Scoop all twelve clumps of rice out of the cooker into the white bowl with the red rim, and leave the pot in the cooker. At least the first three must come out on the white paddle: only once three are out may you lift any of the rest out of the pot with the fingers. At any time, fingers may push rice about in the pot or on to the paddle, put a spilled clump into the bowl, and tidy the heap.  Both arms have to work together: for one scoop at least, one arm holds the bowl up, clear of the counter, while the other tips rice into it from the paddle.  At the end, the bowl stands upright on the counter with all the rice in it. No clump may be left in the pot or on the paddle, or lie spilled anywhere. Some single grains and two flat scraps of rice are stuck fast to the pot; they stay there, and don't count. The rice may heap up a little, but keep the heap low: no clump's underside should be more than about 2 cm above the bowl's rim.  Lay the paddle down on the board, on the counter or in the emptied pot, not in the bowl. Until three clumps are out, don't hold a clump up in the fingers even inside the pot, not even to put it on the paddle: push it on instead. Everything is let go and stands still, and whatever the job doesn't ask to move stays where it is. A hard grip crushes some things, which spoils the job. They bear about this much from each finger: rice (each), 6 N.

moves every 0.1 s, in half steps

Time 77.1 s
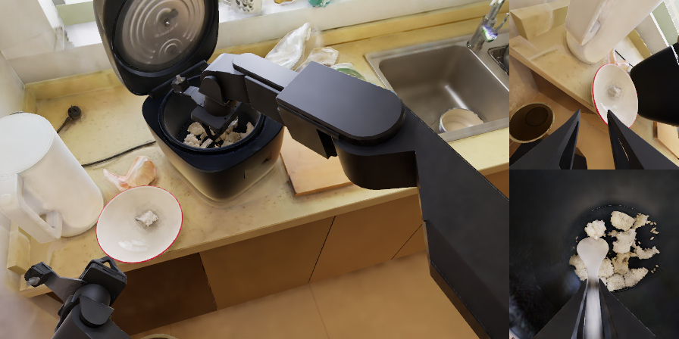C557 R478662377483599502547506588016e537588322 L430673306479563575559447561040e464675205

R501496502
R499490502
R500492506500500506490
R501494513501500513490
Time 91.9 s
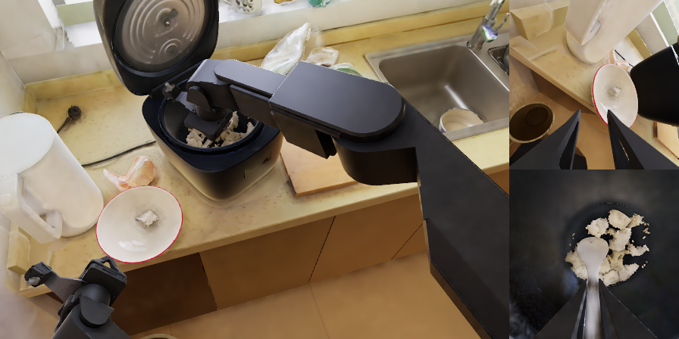C557 R478661376496599512544491589016e536585322 L430673306479563575559447561040e464675205

R492498514505498504490
R497500518505498512490
R507502521504498516490
R500500500500500500490
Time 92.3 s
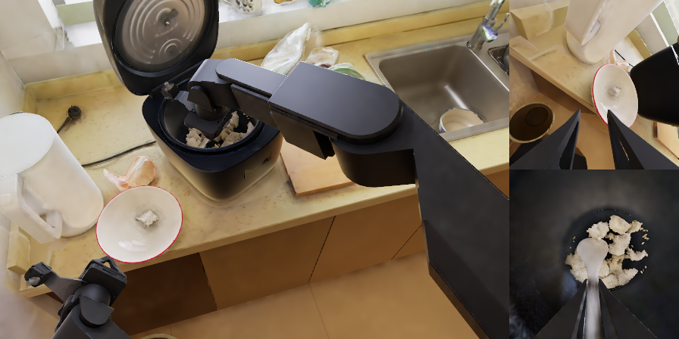C557 R477661377492599513542492590016e535586322 L430673306479563575559447561040e464675205

R500500500500500500490
R494500500
hold
hold
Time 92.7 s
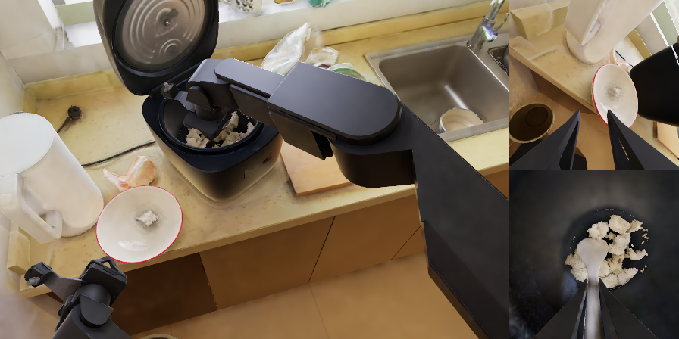C557 R477661377492599513542491590016e535586322 L430673306479563575559447561040e464675205

hold
R499498502
R499492502
R498490508503500505490
R494490513504500507490
R496492515504500514490
R498492520505500520490
R500500500500500500490
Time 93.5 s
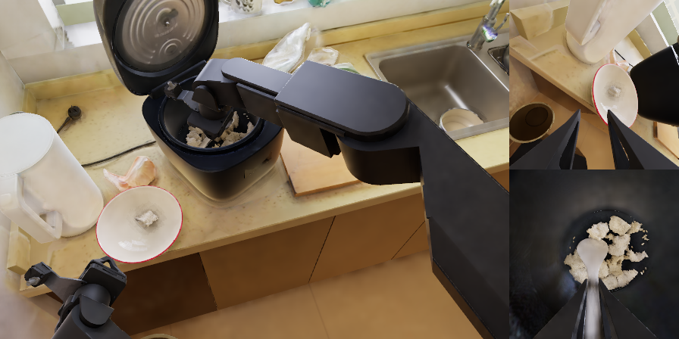C557 R478662377489599513541493591016e537586323 L430673306479563575559447561040e464675205

R500500500500500500490
R495498503
R500498506
hold
